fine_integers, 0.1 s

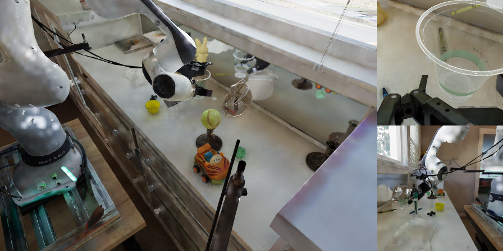R 585 -3 39, 73 40 -55, 49 -87 1, 88. Camera 57 -613 587, 45 57 -69, 79 -62 0
58503,-283,3854,-24963,-6624,-13453,8824

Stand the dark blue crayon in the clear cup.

54993,-1824,6755,-24860,-6386,-13577,8839
